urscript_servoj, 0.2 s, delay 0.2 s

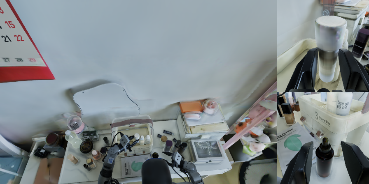R joints 13 -37 -5 -37 33 13 44, 209 -85 153, 52 84 -18, 85 -53 0, 38. L joints -29 47 6 -25 -46 43 -37, 307 72 221, 51 -85 -15, -86 -51 0, 26. Camera -64 76 1107, 65 -4 -76, -7 -100 -1
servoj([0.2239, -0.6379, -0.0923, -0.6449, 0.5724, 0.2275, 0.7766]) # right
rq_move(137) # right
servoj([-0.4993, 0.8270, 0.1134, -0.4342, -0.8086, 0.7529, -0.6436]) # left
rq_move(173) # left

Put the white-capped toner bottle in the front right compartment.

servoj([0.0876, -0.5358, 0.1005, -0.4969, 0.4208, 0.1785, 0.7204]) # right
rq_move(139) # right
servoj([-0.4410, 0.8001, 0.0789, -0.3910, -0.7370, 0.6486, -0.6857]) # left
rq_move(254) # left
